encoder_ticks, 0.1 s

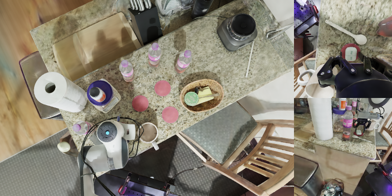R joints 32 -2 -7 -135 1 133 54, 451 213 24, -1 0 -100, 50 86 0, 66. Camera 487 80 1079, 16 5 -99, 28 -96 0
2415,2021,1968,518,2054,3558,2657,66

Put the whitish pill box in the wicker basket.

2415,2035,1969,523,2048,3571,2673,26
